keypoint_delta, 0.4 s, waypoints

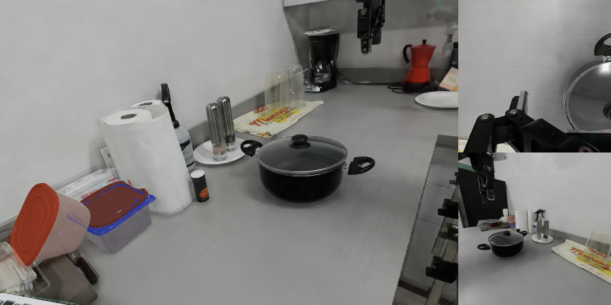R 343 119 706, 11 99 5, -62 11 -77, 88. Camera 478, -6 45 89, 99 13 0

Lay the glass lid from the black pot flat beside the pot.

R380597484483511490479494491
